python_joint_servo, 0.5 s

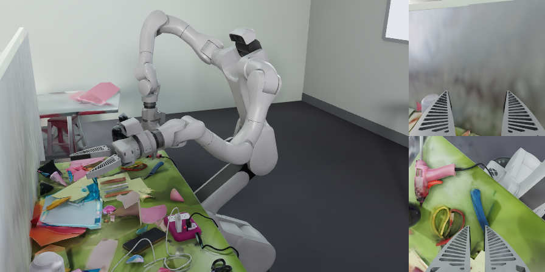R joints 62 -30 -156 -124 -36 30 23, 225 -171 78, 5 2 -100, -54 84 -1, 30. L joints 55 2 -14 -116 -3 48 -1, 609 391 329, 98 19 -11, 20 -98 8, 119. Base. Camera 741 1530 821, -40 -85 -34, -91 42 0
right.servo_j([1.088, -0.531, -2.718, -2.168, -0.630, 0.529, 0.407])
right.gripper.move(0.030)
left.servo_j([0.963, 0.030, -0.250, -2.032, -0.058, 0.831, -0.010])
left.gripper.move(0.119)
base.move(0.000, 0.000, 0.000)

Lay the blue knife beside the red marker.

right.servo_j([1.053, -0.517, -2.696, -2.174, -0.783, 0.592, 0.339])
right.gripper.move(0.032)
